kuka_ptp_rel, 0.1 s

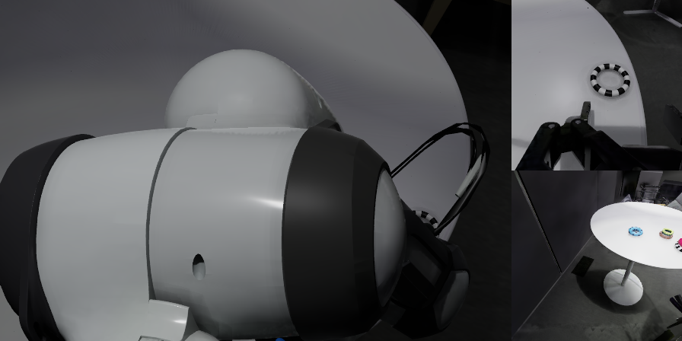R joints -3 30 -30 -135 -155 149 7, 426 -372 44, 43 -69 -59, -84 -54 2, 80. Camera 11 -14 950, 55 -19 -81, -33 -94 0

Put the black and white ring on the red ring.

PTP_REL {A1 -0.43, A2 0.66, A3 0.27, A4 0.69, A5 -0.39, A6 0.10, A7 0.62}
GRIP(80.1)
